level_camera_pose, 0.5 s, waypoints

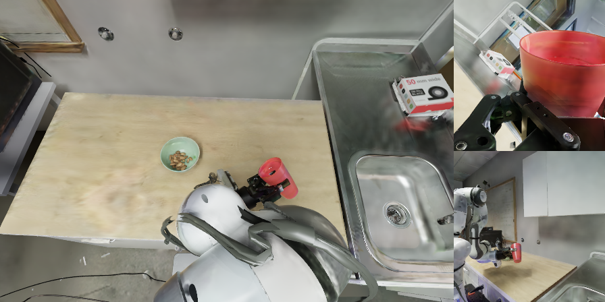R 173 678 254, 86 -20 47, 23 -67 -71, 70. Camera 855, 0 89 45, 100 0 0
R543670314586480547523433429070

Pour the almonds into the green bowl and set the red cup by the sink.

R567677302598508516517483403030
